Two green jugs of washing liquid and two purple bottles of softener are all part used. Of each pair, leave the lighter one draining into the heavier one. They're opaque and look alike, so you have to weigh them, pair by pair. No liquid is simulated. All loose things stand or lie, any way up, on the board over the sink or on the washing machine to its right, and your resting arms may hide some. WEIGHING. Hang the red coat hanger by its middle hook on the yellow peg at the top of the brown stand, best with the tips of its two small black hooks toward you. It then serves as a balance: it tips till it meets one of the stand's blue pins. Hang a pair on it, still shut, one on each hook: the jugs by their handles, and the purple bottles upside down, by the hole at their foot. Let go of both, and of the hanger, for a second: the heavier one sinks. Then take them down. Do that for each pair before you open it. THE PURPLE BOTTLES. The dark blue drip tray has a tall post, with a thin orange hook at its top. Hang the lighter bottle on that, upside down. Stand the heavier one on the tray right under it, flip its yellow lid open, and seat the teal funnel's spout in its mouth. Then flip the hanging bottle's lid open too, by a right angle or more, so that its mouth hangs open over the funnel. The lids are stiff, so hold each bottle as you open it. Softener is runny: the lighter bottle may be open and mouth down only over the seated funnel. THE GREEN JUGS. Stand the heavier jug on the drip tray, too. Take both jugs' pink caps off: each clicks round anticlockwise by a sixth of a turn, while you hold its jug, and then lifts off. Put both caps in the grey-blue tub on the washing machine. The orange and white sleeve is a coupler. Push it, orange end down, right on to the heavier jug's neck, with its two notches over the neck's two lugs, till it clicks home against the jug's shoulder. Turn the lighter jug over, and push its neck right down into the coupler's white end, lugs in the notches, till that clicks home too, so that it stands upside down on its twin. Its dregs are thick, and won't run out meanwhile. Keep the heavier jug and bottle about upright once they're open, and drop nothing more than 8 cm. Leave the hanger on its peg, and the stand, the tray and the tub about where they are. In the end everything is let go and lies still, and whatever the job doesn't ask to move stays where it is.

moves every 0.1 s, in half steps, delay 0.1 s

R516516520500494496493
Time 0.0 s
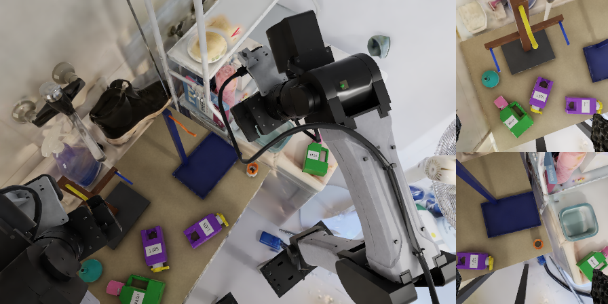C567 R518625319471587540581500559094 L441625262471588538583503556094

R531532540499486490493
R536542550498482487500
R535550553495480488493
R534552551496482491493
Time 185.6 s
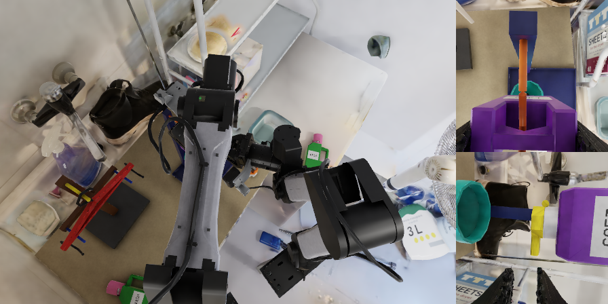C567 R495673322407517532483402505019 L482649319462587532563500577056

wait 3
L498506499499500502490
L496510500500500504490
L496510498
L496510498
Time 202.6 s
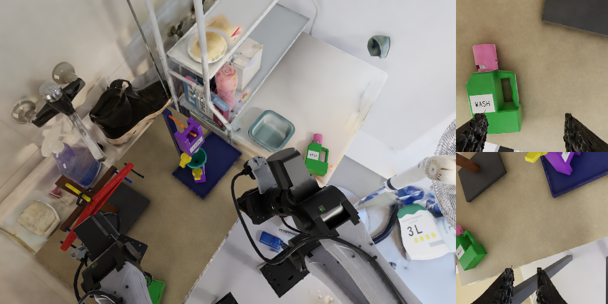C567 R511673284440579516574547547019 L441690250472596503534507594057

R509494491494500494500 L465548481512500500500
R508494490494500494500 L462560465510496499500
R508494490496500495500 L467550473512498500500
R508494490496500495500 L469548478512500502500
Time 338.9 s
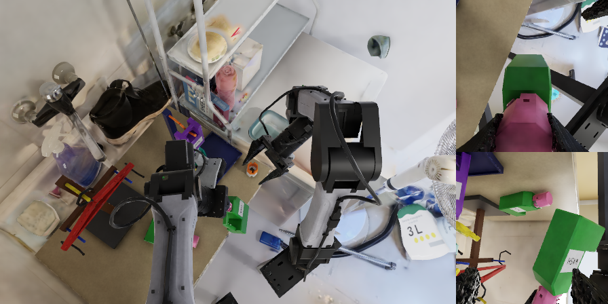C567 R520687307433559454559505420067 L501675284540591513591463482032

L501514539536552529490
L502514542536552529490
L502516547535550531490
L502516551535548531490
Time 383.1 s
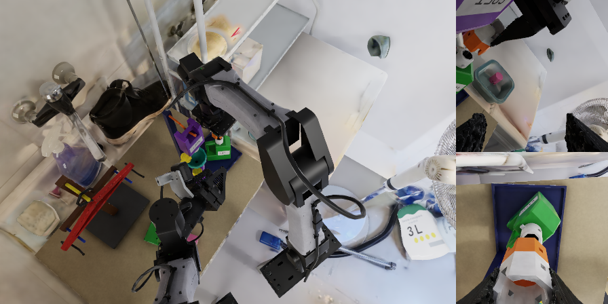C567 R497683338504600508578502438032 L497670303546521586566427483058

R510524503505500491490
R510518503504500493490
R507514504506500494490
R505508507506500494490
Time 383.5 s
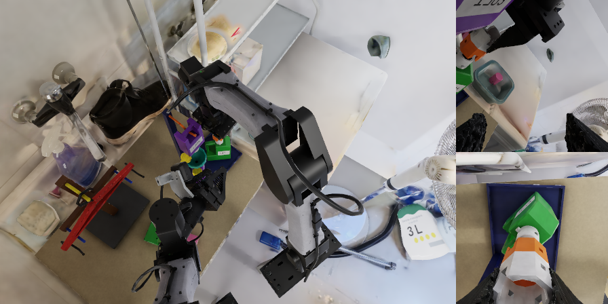C567 R497685337505600507578501438032 L497670303546521586566427483058

R506506506506500494490
R506506506506500494490
R506506506506500494490
R504506505506500494490
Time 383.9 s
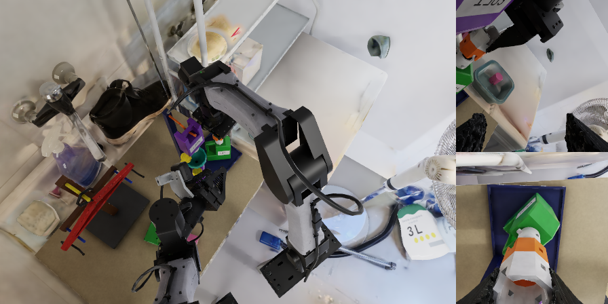C567 R498686338506599508578501438032 L497670303546521586566427483058

R503502504505500496490
hold
hold
hold
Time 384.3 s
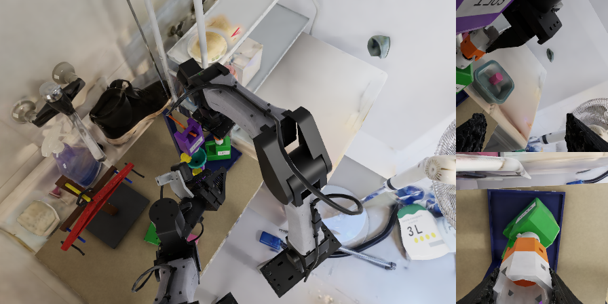C567 R498686338508599510579500439032 L497670303546521586566427483058

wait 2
R499506497501502498490
R500510496503504495490
R499508497503504495490
R498504499
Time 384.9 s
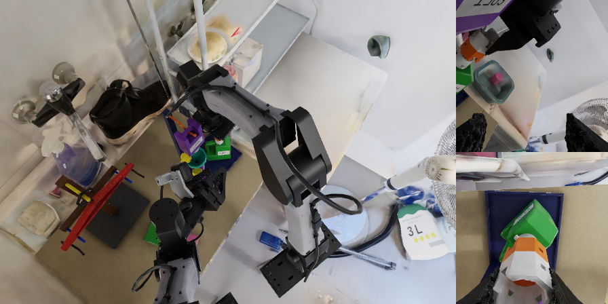C567 R498687337510599511579499439032 L497670303546521586566427483058

hold
hold
hold
hold
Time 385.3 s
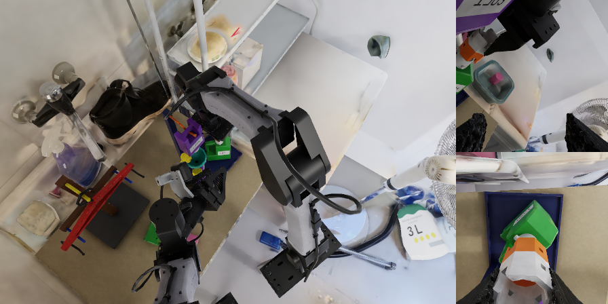C567 R498687338510599512578499438032 L497670303546521586566427483058

hold
hold
hold
hold
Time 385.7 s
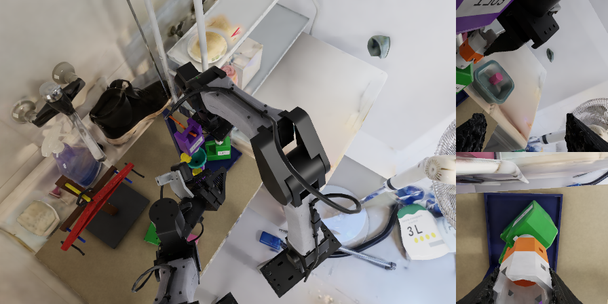C567 R498688338511599512578499437032 L497670303546521586566427483058

hold
R497500501499498502490
R496502500498498504490
R496502498
R496502498
R496502498
R497502496
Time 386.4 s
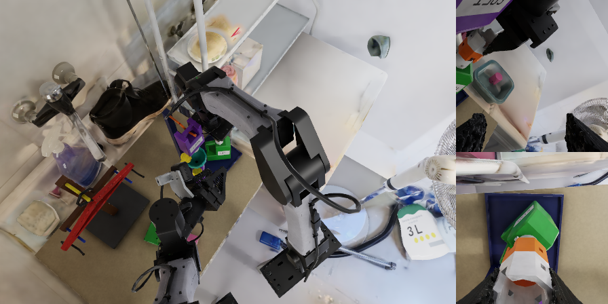C567 R498688338510599512578499437032 L497670303546521586566427483058

R497502496
R497502496
hold
hold
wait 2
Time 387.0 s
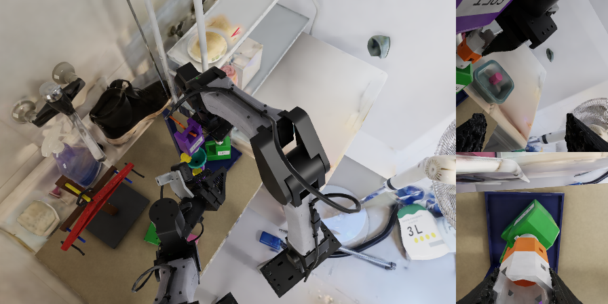C567 R498688338510599511578500437032 L497670303546521586566427483058

hold
hold
hold
hold
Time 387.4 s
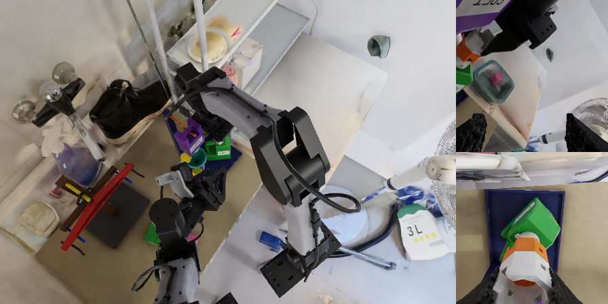C567 R497688337509599511578500438032 L497670303546521586566427483058

R500498500497500501490
R499498497
hold
hold
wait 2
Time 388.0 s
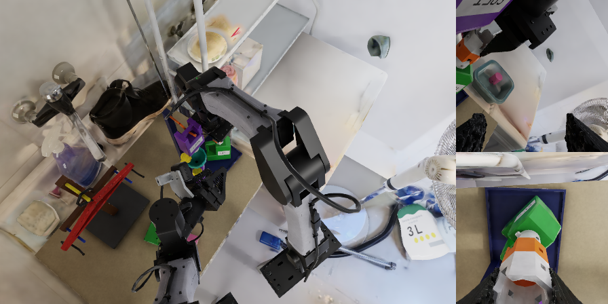C567 R497688337508599510578500438032 L497670303546521586566427483058

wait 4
R502494501
R505492503499502497490
R504492502
R504494500
R504498500
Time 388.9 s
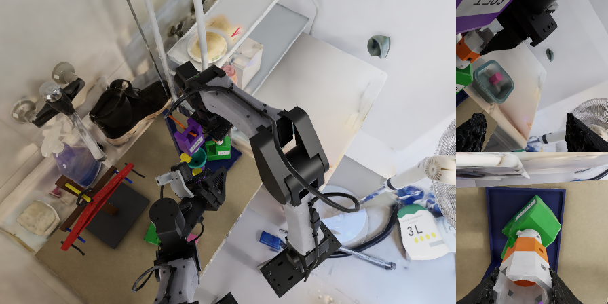C567 R497687337509599510578499438032 L497670303546521586566427483058

R504498500
R504498502
R504496502
R504496502
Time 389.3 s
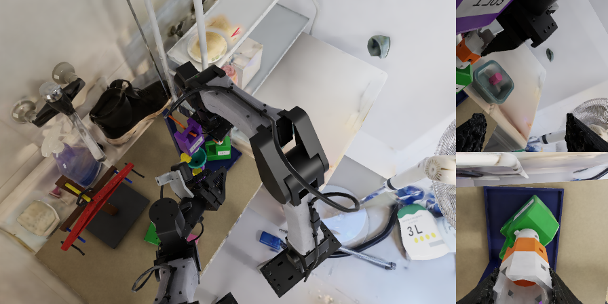C567 R497687337509599509578499438032 L497670303546521586566427483058

R503498504
R504498502
R504500502
R504500502
R504500502
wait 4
R502504505503502499490
R502508508505502498490
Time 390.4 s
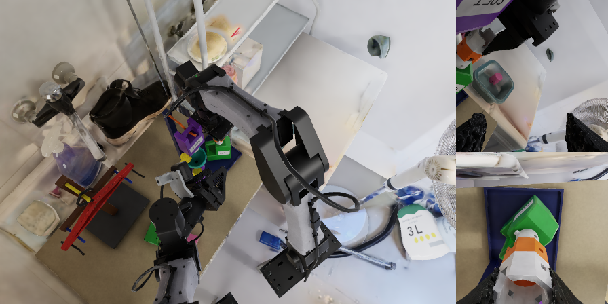C567 R497687337509599509578498438032 L497670303546521586566427483058

R502514508505502498490
R501518507
R500524504
R501528503
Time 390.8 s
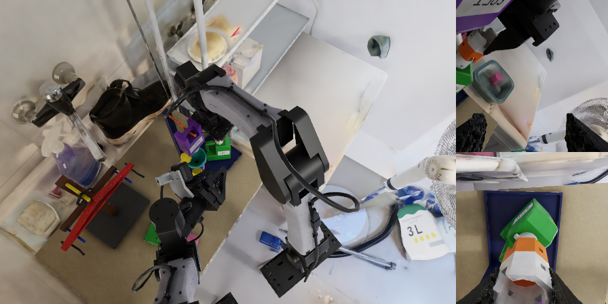C567 R498688338510599510578498438032 L497670303546521586566427483059

R499528502
R498522504
R498520504
R499518502
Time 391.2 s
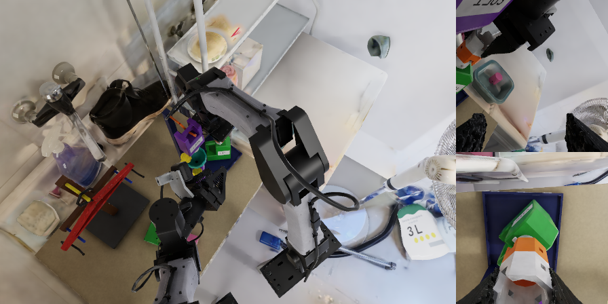C567 R498689338510599511578499438032 L497670303546521586566427483059

R500518500
R500516500
R500516500
R499512502
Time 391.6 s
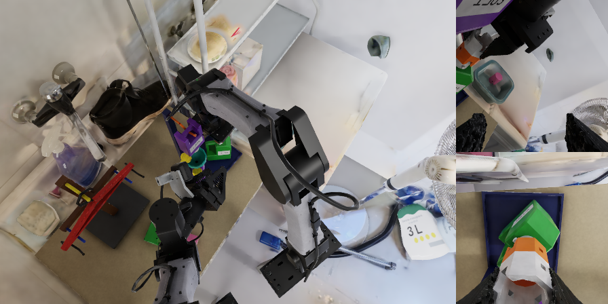C567 R498690338510599511578499437032 L497670303546521586566427483059

R499506502
R499504502
R500504500
R500504500
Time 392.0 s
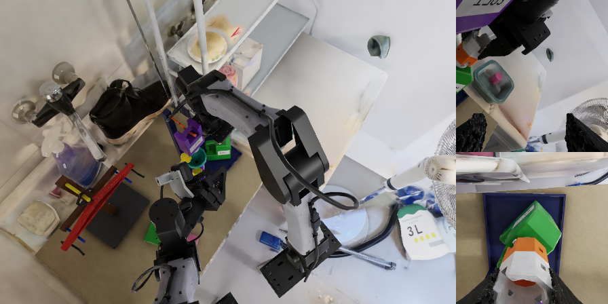C567 R498691338510599512578500437032 L497670303546521586566427483059

R501504498
hold
R502510496496500498490
R501518494
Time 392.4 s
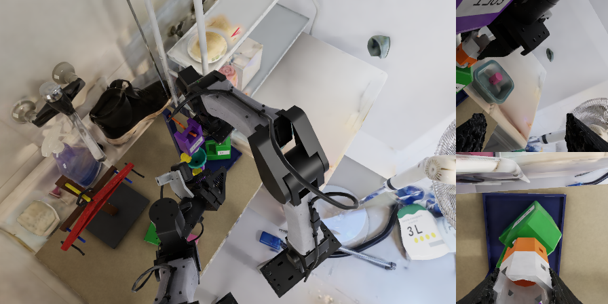C567 R498691338510599512578500437032 L497670303546521586566427483059

R502522492494500499490
R503522490494500499490
R501518489494500499490
R502518488492500498490
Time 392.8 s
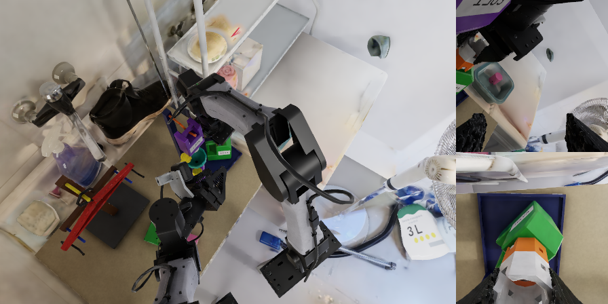C567 R498694338511599511578498437032 L497670303546521586566427483059

R506522485492500498490
R505526482490500497490
R505526482490500497490
R505526482490500497490
R505526482490500497490
R505526482490500497490
R505526482490500497490
R505526482490500497490
R505526482490500497490
R507526483490500497490
R507526483490500497490
R505526482490500497490
R505526482490500497490
R504520489492500498490 L498526487485492503500
R504512493496500498490 L495554477470486504500
R502506496498500499490 L491574463457480508500
R500498500499500502490 L485582453450476511500
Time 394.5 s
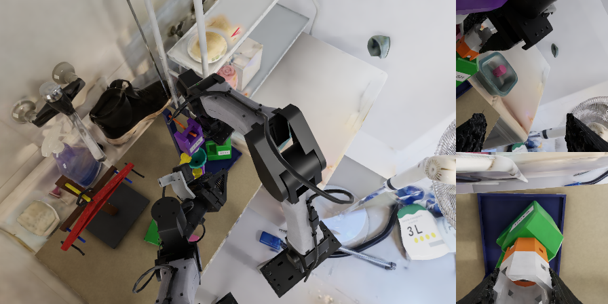C567 R498694338511599511578498437032 L497675302544530585566425493059

L482586442447474514500
L480590437446476516500
R500500500499500502540 L479590431444476515500
R500500500500500500540 L479588427443478516500
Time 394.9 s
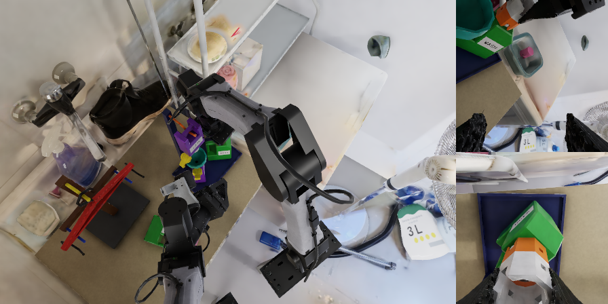C567 R498694338511599511578498437038 L496684295534551579568429517059

R503500495498500499539 L480582425443478516500
R504496493496500498507 L478572424446478516500
R501484494 L475562425447478517500
R499472493 L472552427450478516500
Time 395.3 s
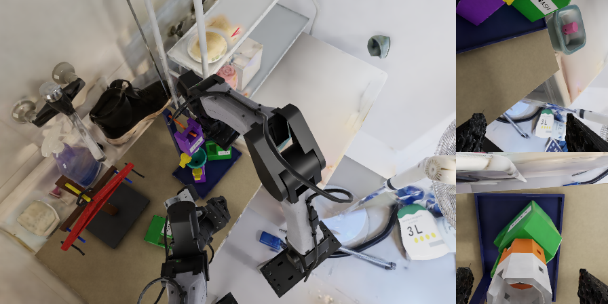C567 R498695337511599510578498437076 L496694286526570566570439537059

R498464492498500499500 L474542424450478516500
R497454494 L474538419448478515500
R494450494 L476532411447476517500
R494446494501500503500 L474528406446476516500
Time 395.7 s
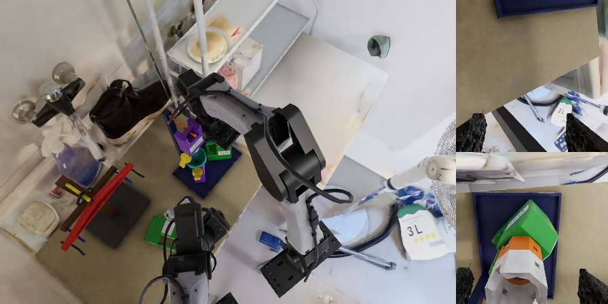C567 R498693337512599509577496437076 L494700276517587547569456557059

R494448494 L474524401445476517500
R494446494 L474522399443474516500
R491444495 L476522402446476516500
R491444495504500505500 L478526408448476515500
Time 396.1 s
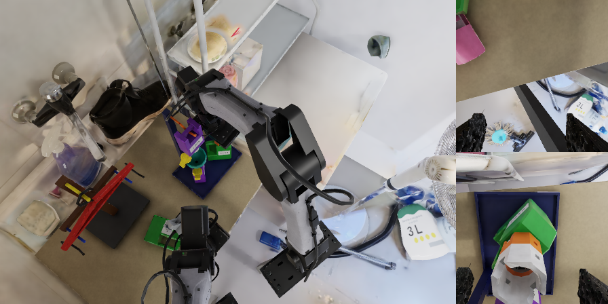C567 R498691337512599508577496436076 L493702267510595529566471570059

R492446493 L481534414448480515500
R492446493 L483538422453482515500
R491446495504498505500 L483528440464486515500
R491446495504498505500 L483524456475490512500
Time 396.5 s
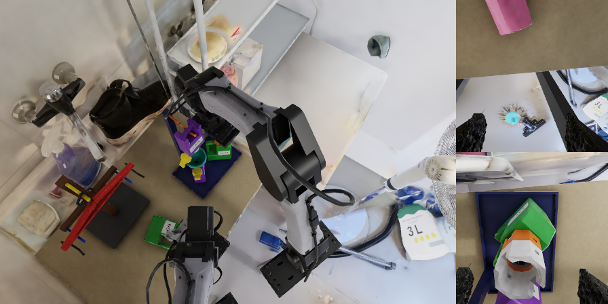C567 R498690337512599508577496436076 L492706258506599510561489579059

R492448493504498505500 L483522468483494511500
R492448493504498505500 L486524472485496510500
R489448494506498506500 L485524478491498509500
R489448496506498506500 L486524483493498508500
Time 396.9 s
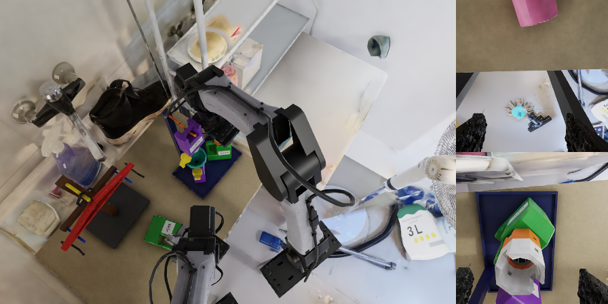C567 R498689337513599508577495436076 L492710256504600503559496581059

R489448496506498506500 L486526481493498508500
R489448496506498506500 L486528476491498509500
R489448494506498506500 L485524473491498509500
R489450494506498506500 L486520472491498509500
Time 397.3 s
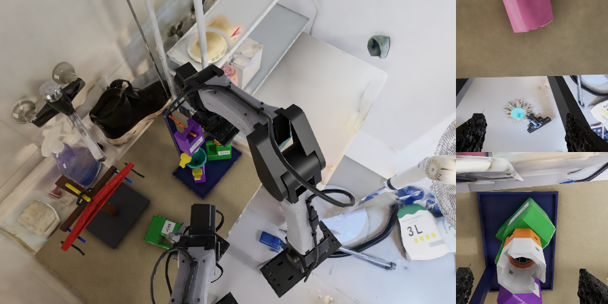C567 R498688337513599508576495436076 L492712257504600503559495581059

R491454495506498506500 L485516469492498510500
R495468497 L486514467491498509500
R499486497 L487514465491498509500
L487514465491498509500
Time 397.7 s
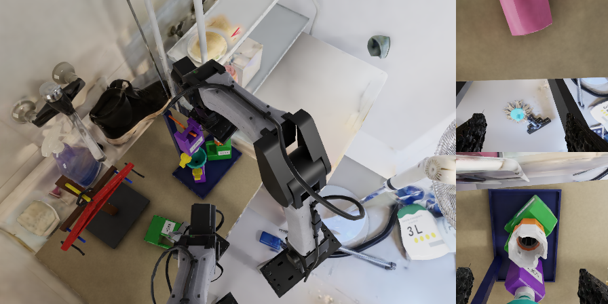C567 R497682337510599511577499436076 L492712257503600503559495581059

R501506498 L489510471492498507500
R500506500 L491506484495500504500
R500506500 L495502493
R498506499 L497500494
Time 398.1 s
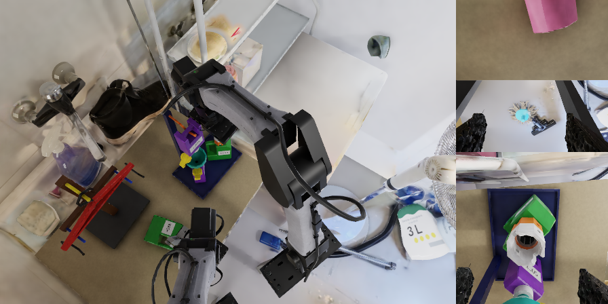C567 R497682336510599511577499436076 L490714254500600500558500581059

R498504499 L498500495
R500506500
R500504500
R498504499
R500504500
R500504500
R499504502
R498504499
R500504500
R500504500
R498504499
R500504500
R500504500
R500504500
R499504502
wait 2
R516460504506504501500 L484464471496504503500
